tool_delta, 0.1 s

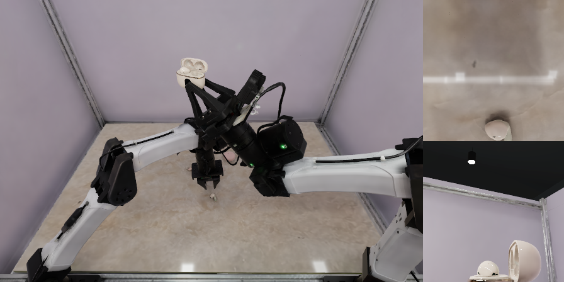R -31 184 359, -64 -72 27, 40 -1 92, 23. L -17 618 458, 9 100 -5, 99 -8 8, 25. Camera 674, -1 67 75, 100 2 0

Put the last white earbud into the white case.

R482502495498493502477 L494504496499497498499
